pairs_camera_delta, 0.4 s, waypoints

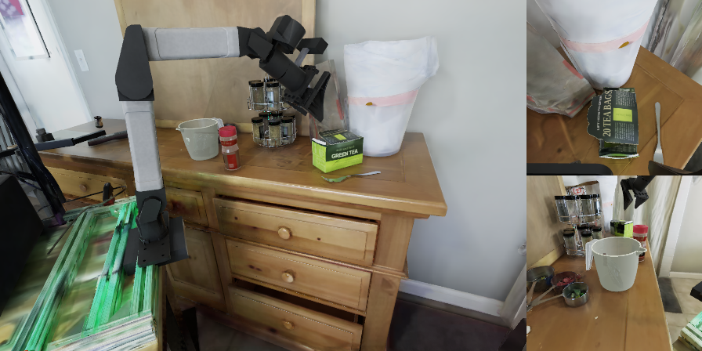R 131 -165 707, 75 37 54, 40 40 -83, 74. Camera 355, -8 -89 -46

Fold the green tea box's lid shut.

done
